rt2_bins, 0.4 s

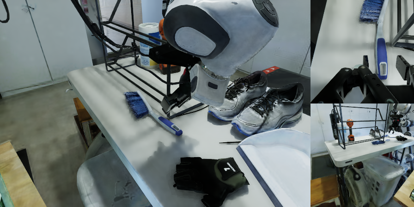R 526 -249 106, 3 58 -82, 100 -6 0, 49. Camera 150 -590 437, 57 63 -53, 73 -68 -3

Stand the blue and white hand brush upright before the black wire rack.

0 136 136 110 129 128 126 112
